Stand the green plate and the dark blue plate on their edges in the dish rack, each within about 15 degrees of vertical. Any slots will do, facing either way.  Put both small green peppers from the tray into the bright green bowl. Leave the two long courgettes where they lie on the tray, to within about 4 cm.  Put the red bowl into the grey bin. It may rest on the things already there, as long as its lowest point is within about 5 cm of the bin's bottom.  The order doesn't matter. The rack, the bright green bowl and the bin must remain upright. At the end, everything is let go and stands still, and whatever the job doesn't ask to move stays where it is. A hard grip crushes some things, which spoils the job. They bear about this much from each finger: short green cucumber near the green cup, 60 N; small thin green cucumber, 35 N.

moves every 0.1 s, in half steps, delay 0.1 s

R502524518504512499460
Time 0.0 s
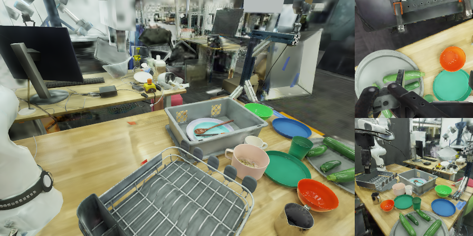C533 R646540328500599485400500495088e656452221

R504548535505524496460
R504560543507530495460
R508574552506536494465
R510578560508540493474
R509570556508538493483
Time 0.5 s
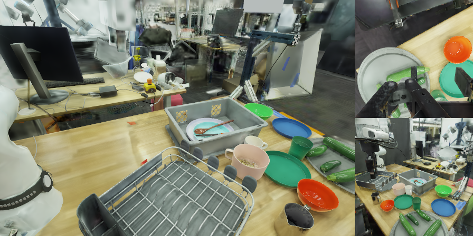C533 R646548334500599489400501509052e655449226

R508570559508540493493
R507572561508542493500
R507566557509538495500
R506570559509538495500
R507572563509540495500
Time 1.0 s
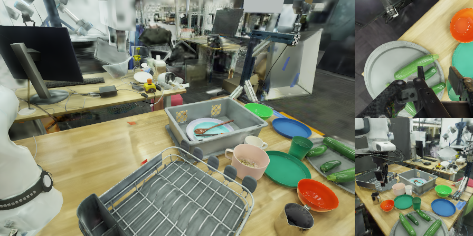C533 R648562345502600494406504533040e651445241

R505566557507538495500
R507570561506540494500
R508572565508542493500
R508566565508538493500
R511570566508538493500
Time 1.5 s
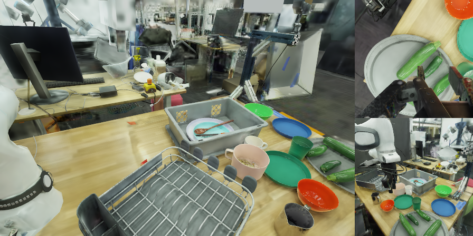C533 R648574354504600498416504553040e649444255

R514572569507538491500
R514566565507536491500
R512572566507536491500
R511578566508538493500
R509572562508536493500
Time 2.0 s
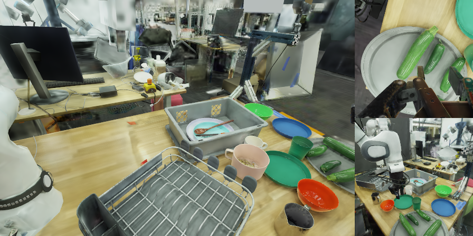C533 R649587364508600502432504573040e648446274

R510580560508536493500
R511578555508536493500
R512576551509534495500
R510556541507526495500
R507548533507522495500
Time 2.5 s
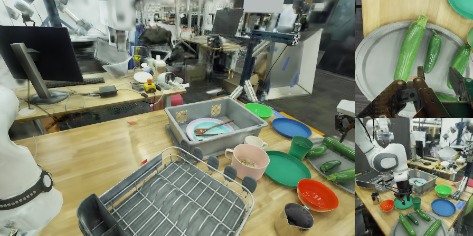C533 R651601371512599503449503586040e648451290

R505540528507518495500
R504536524507518495500
R505532520507516495500
R505528520506512498500
R504524518506510498500
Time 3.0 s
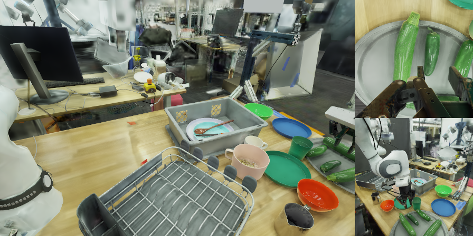C533 R651607374514599504459502591040e648455297

R504522518506510498500
R503520516505510496500
R503520516505508496500
R503516514503506497500
R502510512
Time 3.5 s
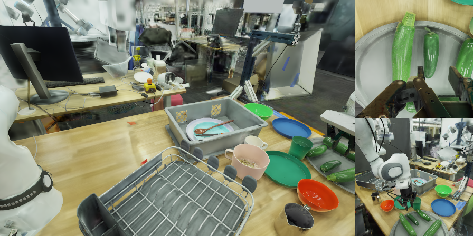C533 R652611374515599505463501593040e647457301

R502504512
R504502511
R503500509
R503500509
R501500508
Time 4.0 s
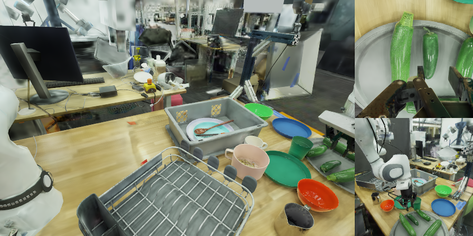C533 R652612375516599505464501593040e647458302

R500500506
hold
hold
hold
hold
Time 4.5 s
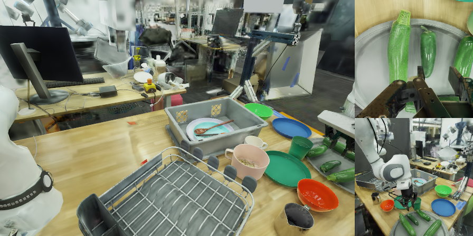C533 R652612376516598506464501593040e647459303

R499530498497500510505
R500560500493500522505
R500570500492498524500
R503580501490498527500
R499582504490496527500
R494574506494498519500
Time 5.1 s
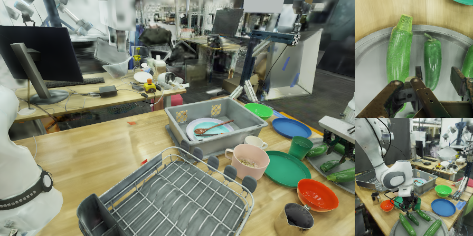C533 R653622375506600501465501594045e652464309

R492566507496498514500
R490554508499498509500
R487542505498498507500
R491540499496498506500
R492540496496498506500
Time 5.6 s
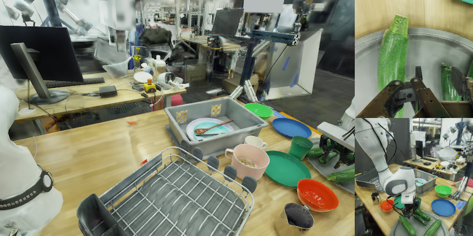C533 R653628377502600502464499593045e655469314

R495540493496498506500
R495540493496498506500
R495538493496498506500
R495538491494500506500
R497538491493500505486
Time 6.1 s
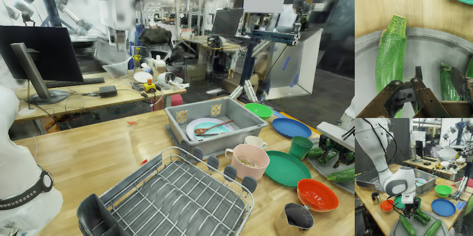C533 R652628377502600502464499593045e655469315

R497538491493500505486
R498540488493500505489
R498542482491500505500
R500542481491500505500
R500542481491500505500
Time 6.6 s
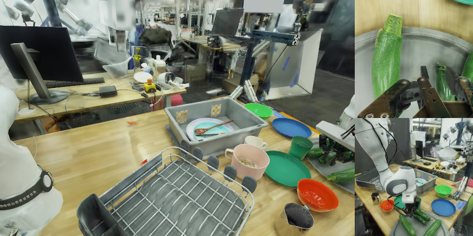C533 R652628379502600503464498593031e655469315

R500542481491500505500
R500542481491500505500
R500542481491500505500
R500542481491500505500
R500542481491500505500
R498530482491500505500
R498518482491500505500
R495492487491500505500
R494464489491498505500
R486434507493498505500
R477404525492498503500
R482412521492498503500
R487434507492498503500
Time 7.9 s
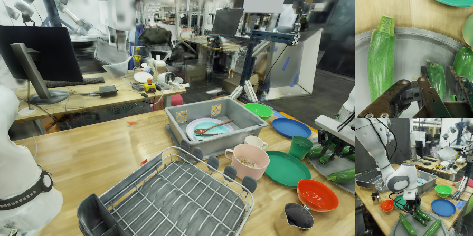C533 R650621383501600503464498593031e655467312

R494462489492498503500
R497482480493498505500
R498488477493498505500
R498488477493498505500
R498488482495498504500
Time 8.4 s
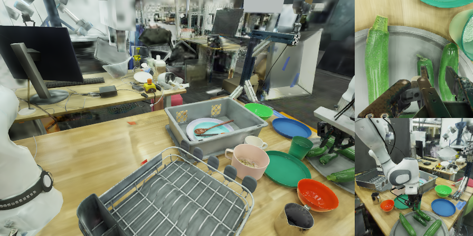C533 R649617384501600501464499593031e654464309

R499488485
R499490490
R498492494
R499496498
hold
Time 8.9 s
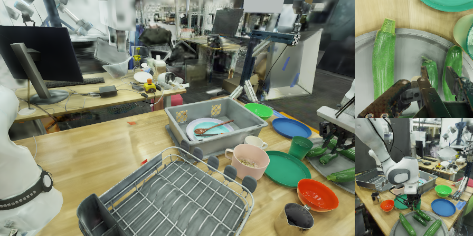C533 R649615382500600500463500593031e655463308

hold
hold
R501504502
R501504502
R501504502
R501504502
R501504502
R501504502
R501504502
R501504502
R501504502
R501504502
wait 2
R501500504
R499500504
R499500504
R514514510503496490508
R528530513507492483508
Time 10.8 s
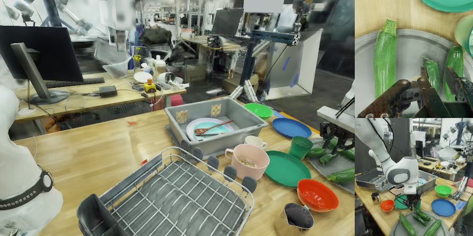C533 R649616381500600500464500593033e654463309

R538544517511488477506
R536554519514488474500
R522542515510492481500
R512538515508494487500
R508534516507496489500
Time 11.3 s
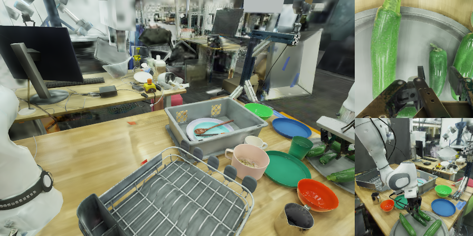C533 R656623382511599504458501591039e650467313

R506532517506496492500
R505534513506498494500
R500534513505498496500
R500530511
R498526511
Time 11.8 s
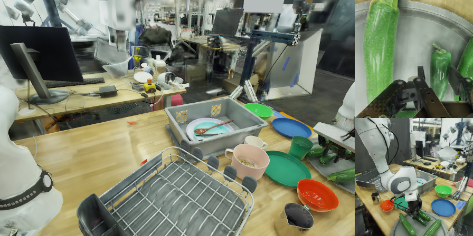C533 R658628383515599506457501590039e646471317

R499524509
R500524506
R501528502
R499524503
R498516505
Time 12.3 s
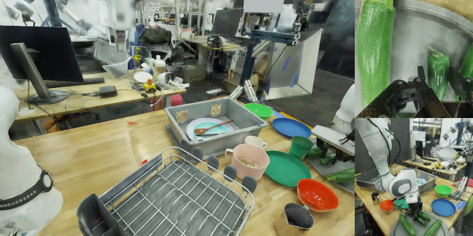C533 R658632384515599506457501590039e646474319

R494508508
R494502508
R494500508
R495500504
hold
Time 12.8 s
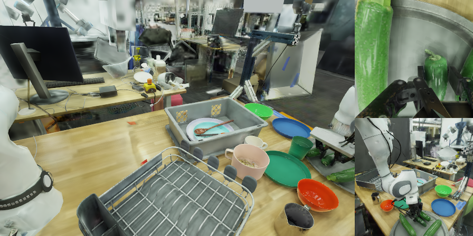C533 R658633384516599507457501590039e645475320

hold
hold
hold
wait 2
R500500500500500500491
R500500500500500500491
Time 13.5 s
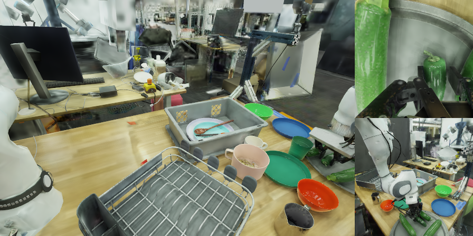C533 R657633385516598507456500590038e645475320

R500500500500500500493
hold
hold
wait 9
R502500499500500500506
R502500499500500500506
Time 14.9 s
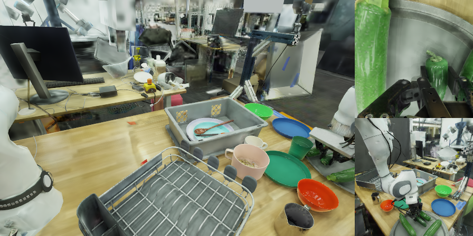C533 R657633385516598507456500590032e645475320

R500500500500500500505
hold
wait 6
R500500500500500500494
R500500500500500500494
hold
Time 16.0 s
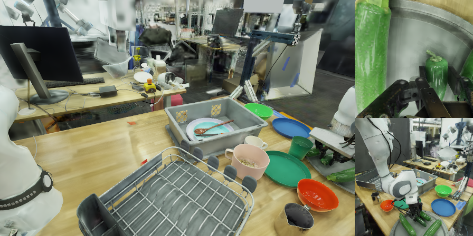C533 R657633385516598507456500590032e645475320

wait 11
R500488500
R500478500
R499452503
R498428505
R494398513
R488378513
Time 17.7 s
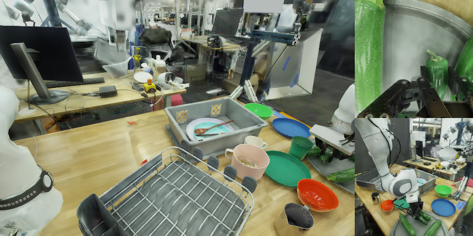C533 R657628388516598510457498590032e645473318

R490400501494500502500
R494430489492500503500
R499462479492500503500
R501482474492500503500
R501490474492498503500
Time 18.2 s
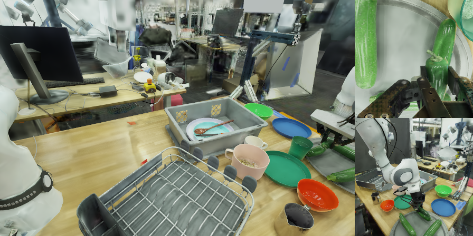C533 R656617391517598511457497590032e646466312

R500490477492498503500
R500486483494498502500
R500486489
R500488494
R499494496
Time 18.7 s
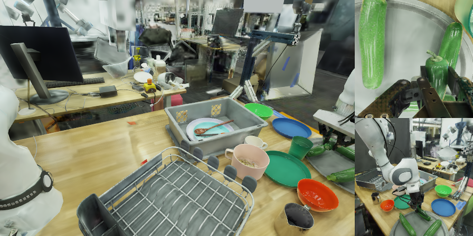C533 R656616388515599508456500590032e647465311

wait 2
R501504502
R501504504
R501504504
R501504504
R501504504
R501504504
R501504504
R501504504
R501504504
R501504504
R501504504
R501502504
R500502506
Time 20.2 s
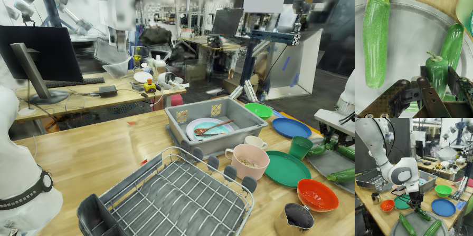C533 R656616387515599507456500590032e647464310

R500500506
R501500504
hold
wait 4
R485486524502488499500
R475474549502474499500
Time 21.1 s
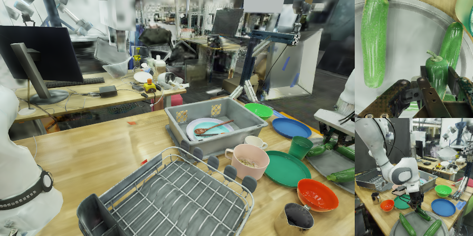C533 R656615388515599508456500590032e647464310

R467468558502470499500
R461470569501464497500
R462476573501462497500
R464482572499464496500
R465488576499464496500
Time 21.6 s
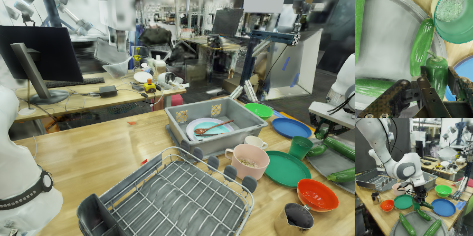C533 R649609401514598515438497578032e647465311

R463490581499462496500
R465492580501462496500
R463494583501462496500
R464496585501460496500
R465496580499462496500
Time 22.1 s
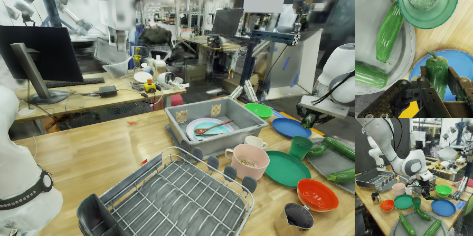C533 R642607415511597520423496563032e647469315

R464496585501462496500
R463498587501460496500
R464498585501462496500
R463502587501462496500
R462502590501460496500
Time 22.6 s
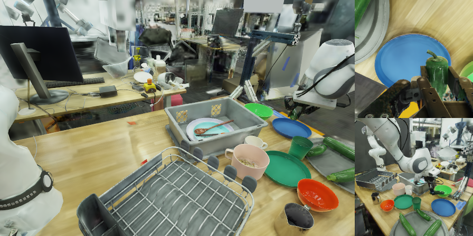C533 R635605430508597524410496543032e647476321

R462504585501462496500
R462508590501462496500
R460510592501462496500
R463512589501462496500
R462518592501462496500
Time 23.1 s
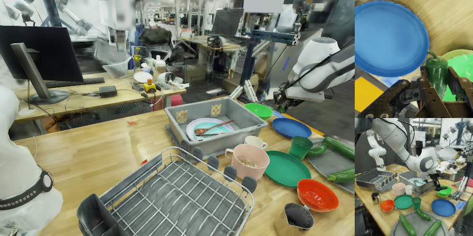C533 R628605444503596528402497521032e648486327

R460526592503460497500
R463528589503462497500
R468546579503462497500
R475556568501466497500
R480560558501468497500
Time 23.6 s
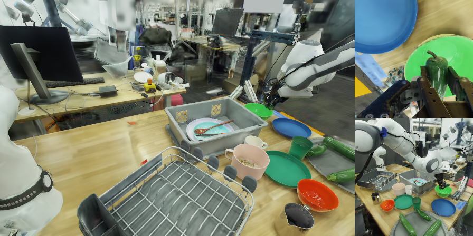C533 R621609458498595530400499497032e648501333

R487558543501478497500
R494550530502486499500
R496540518501492497500
R496530512499494498500
R494518508
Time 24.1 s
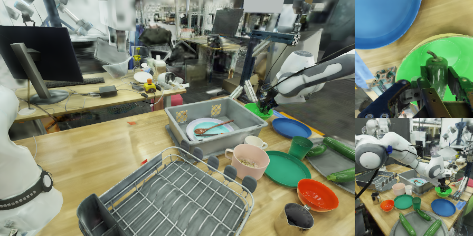C533 R620620463495595530401499486032e647515337

R492514507
R493514505
R492516503
R492518503
R492516501
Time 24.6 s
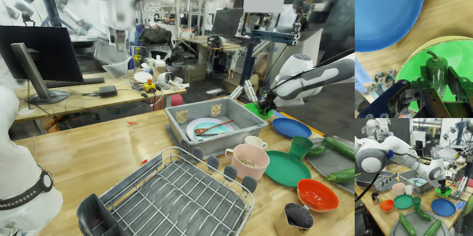C533 R620623464494595530401499486032e647519337

R492510503
R492504503
R492500503501498496514
R494498500499498496514
R494498500499498496511
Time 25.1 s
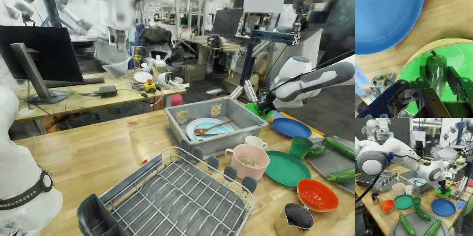C533 R620625464494595530401499486039e647521337

R496500499
hold
hold
R504504499
R504502499
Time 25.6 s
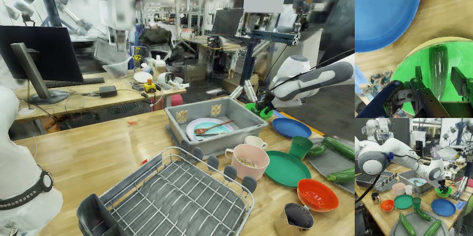C533 R618624464495595530401500485045e646521337

hold
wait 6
R503474497
R502452493
R508432480498506501500
R512422462496512501500
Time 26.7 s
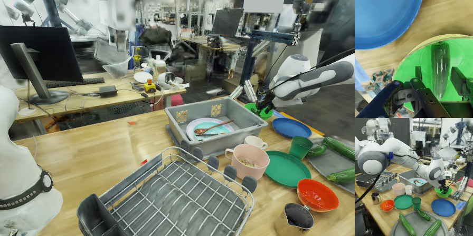C533 R619622465496595531401500485045e646520337

R525432432494522502500
R536444409492530501500
R539460406494530500500
R545466397496532501508
R547468392496536501508
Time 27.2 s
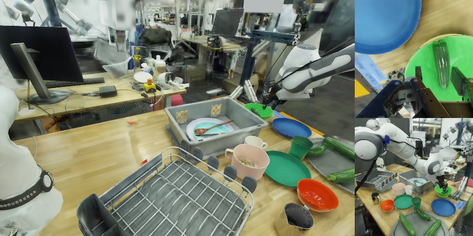C533 R623613459499596528400500499047e648504334

R546470395497534503505
R547468392497536503500
R548466390497538503500
R544468396498536505500
R543468394498538505500
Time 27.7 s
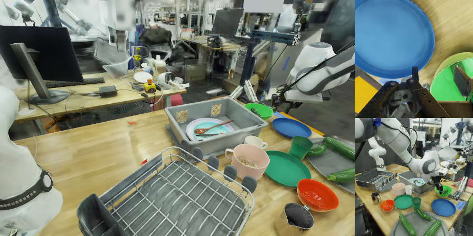C533 R631610444505597525402500521053e649489329

R541468392498538505500
R536470398499536504500
R536470396500538506500
R538472396500540506500
R535474401500538506500
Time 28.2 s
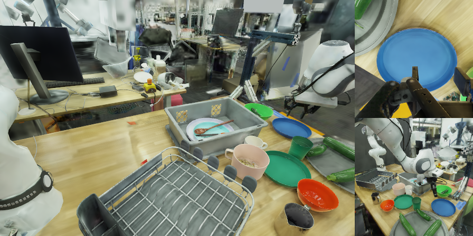C533 R641607427511597520410501543053e648477321

R537476400500538506500
R536478398501540508500
R535480405501538508500
R536486405501540508500
R533490408503538508500
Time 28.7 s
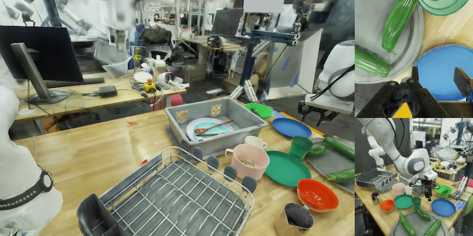C533 R649606412514598514422502562053e648469314

R530492415503536508500
R519492434503528508500
R512500449503524508500
R508506461505522507500
R506512468504520505500
